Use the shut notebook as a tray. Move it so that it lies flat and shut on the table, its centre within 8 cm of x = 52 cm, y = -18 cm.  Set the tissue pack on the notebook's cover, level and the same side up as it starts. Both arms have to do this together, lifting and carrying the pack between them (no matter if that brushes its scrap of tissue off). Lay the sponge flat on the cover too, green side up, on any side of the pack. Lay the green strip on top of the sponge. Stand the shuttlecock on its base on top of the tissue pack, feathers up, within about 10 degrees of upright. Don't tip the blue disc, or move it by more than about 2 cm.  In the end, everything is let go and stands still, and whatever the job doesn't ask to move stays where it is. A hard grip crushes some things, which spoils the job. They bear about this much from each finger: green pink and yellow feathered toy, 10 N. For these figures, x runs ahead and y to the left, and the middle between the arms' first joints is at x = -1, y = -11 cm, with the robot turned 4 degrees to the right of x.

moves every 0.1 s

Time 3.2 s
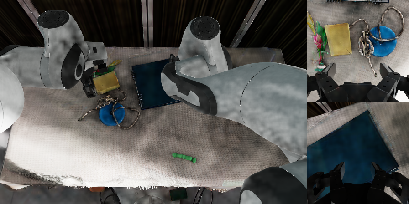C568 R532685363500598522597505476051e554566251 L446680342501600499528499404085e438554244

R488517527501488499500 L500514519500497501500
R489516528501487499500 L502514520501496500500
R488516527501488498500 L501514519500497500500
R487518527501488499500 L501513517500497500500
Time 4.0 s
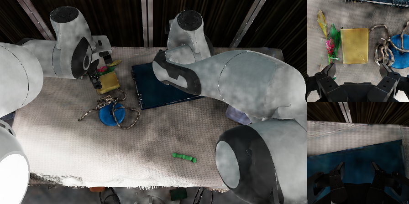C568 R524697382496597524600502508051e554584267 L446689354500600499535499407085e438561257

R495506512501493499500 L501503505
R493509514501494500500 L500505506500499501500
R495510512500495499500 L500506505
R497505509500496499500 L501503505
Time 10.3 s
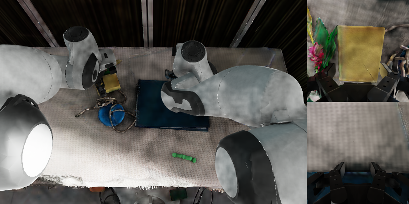C568 R531709366501597526600499498051e552579264 L447709356500600499537499407085e439570268

R501501497
R501501497
R501501497
R501501497
R501501498
hold
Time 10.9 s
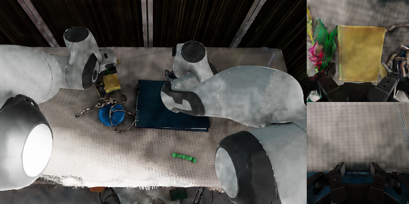C568 R531709366501597526600499498051e552578264 L447709356500600500537500407085e439570268

hold
R500497500 L500499500500500500460
R500493502 L500499500500500500460
R500484502497502503500 L501498500500500500460
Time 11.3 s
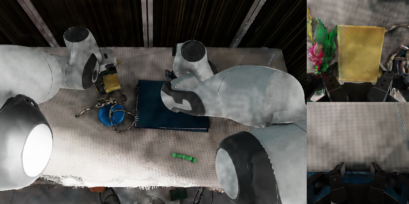C568 R531708365501597524600499497051e553578263 L447709356500600499537500407067e439570268

R499477504496504506500 L501497500500500500460
R500474501492506509534 L500497500500500500460
R499477497490507511534 L500498500500500500460
R496478494489508513531 L500493500500500500460
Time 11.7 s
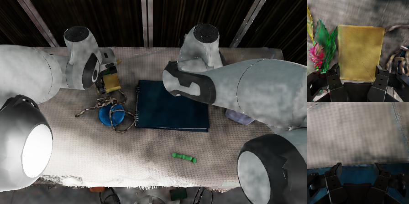C568 R531700364491599513598511486067e559575261 L447709356500600500537500407059e439570267

R497477496489509513523 L500488500500500500460
R497477494488508513515 L501480498500501497490
R497477495488508514506 L503476497500502495490
R496478494489509514500 L505474495501502489490
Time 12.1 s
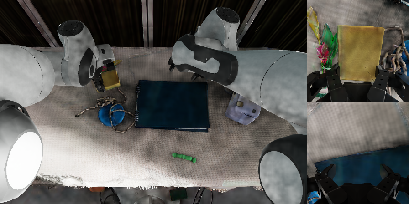C568 R531691360473596498592525470085e566573259 L448701356505600500536499407059e437566263

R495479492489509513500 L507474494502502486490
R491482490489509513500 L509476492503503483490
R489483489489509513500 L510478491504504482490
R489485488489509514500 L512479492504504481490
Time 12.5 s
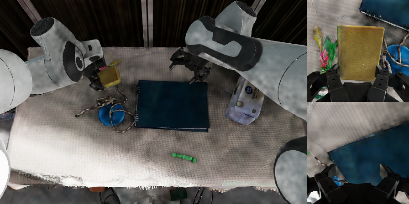C568 R527685355455589487581534452085e570573258 L451692353527596504531495405062e432561257

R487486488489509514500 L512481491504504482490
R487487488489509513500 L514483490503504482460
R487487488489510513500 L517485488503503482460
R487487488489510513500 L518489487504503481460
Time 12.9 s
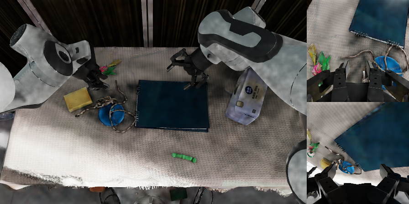C568 R522681348438576480567537435085e574573258 L457686348551586506524492403032e428559253

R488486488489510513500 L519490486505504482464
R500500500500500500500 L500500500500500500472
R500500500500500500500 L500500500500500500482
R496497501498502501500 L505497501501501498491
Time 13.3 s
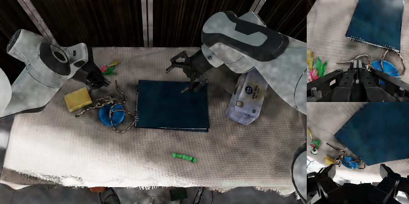C568 R520680345433571477562536430085e575573257 L460685346557582506522491403001e427559252

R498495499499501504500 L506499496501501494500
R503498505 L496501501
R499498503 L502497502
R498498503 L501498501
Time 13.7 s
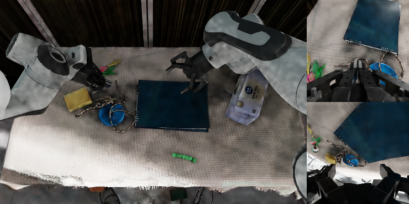C568 R520679345432570477561537430085e576573257 L460685346559580506521492403001e426559252

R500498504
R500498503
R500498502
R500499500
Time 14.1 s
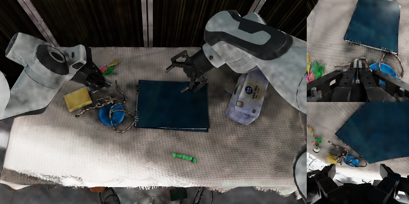C568 R521679346432570478561537430085e576573257 L460685346559580506521492403001e426559252

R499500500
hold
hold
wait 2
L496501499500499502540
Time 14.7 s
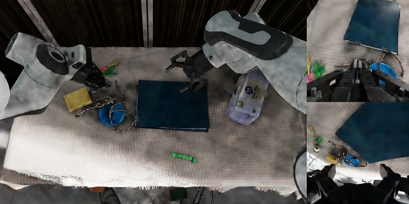C568 R520679346432570478561537430085e576573257 L460685346559580506521492403003e426558251

L491502497499498504540
L480503494498496509540
L473504492497496512540
L468505490497495515540
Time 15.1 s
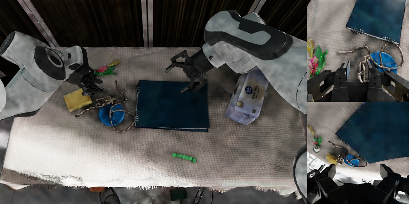C568 R520679346432570478561537430085e576573257 L451686344548587507527492404037e427557249

L466506489496494515540
L476504492497495511540
L476503493497496511534
L471504493497495513525
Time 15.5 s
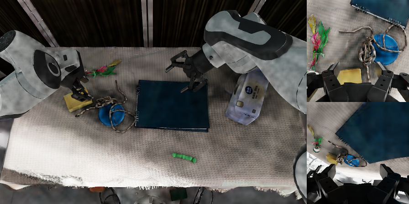C568 R520679346432570478561537430085e576573257 L439687341531595505535493407074e429555246

L475504492498496511516
L477504492498496510506
L477504493497495511500
L474504493497495512500
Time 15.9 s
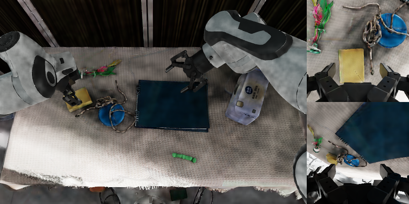C568 R520679346432570478561537430085e576573257 L428689338516599503542496409085e429554245

L487501497499498506500
L491501497500498505500
L490502496499498505500
L487502496499498506500
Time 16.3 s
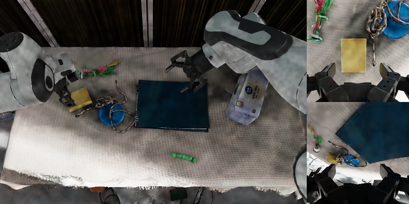C568 R520679346432570478561537430085e576573257 L423690336508600502545498411085e430554244

L490501498499498505500
L492501498499498504500
L495501498499499503500
L494501498500499503500
